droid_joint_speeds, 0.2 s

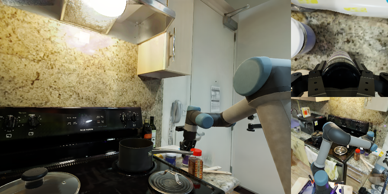R joints -207 -67 94 -124 -86 -27, 643 -164 73, 14 1 -99, 0 -100 -1, 43. Camera 61 598 400, 80 -59 2, -59 -80 4

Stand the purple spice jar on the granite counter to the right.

[0.00, 0.00, 0.00, 0.01, 0.00, 0.00, 0.96]
